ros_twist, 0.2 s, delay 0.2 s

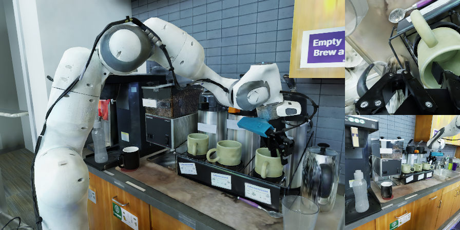R 601 -349 185, 23 -14 -96, 52 85 0, 43. Camera -215 -558 498, 74 64 -19, 65 -76 -2

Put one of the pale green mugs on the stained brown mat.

twist: {linear: {x: -0.001, y: -0.002, z: 0.001}, angular: {x: 0.00, y: 0.00, z: 0.00}}
gripper: {position: 0.043}
